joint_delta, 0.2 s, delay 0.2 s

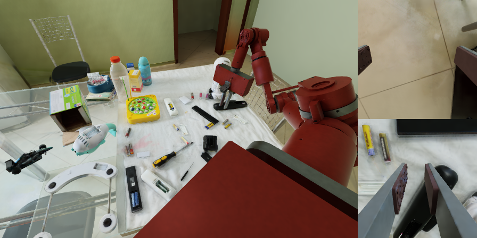R joints 141 -37 -82 -70 42 134 -104, 387 -629 64, 2 15 -99, 99 -11 0, 19. L joints -55 -82 105 -80 12 32 -26, 196 435 -409, 25 0 -97, 0 -100 0, 94. Torso joints 562. Base. Head -46 45. Camera 95 -42 585, 51 -50 -70, -71 -71 -1

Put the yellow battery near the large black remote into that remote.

R500500500500500500500499 B483508500 E500500
